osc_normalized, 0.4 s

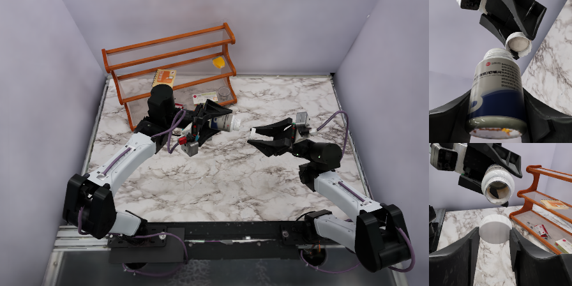R 231 -84 317, 23 92 32, 96 -27 6, 39. L 267 -1 342, -23 -97 -1, -34 9 -94, 49. Camera -155 47 962, 49 -2 -87, -1 -100 1

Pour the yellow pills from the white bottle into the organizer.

[0.006, -0.003, -0.030, -0.013, 0.025, 0.002, 0.46, 0.005, -0.005, -0.118, 0.043, 0.088, 0.000, 0.22]
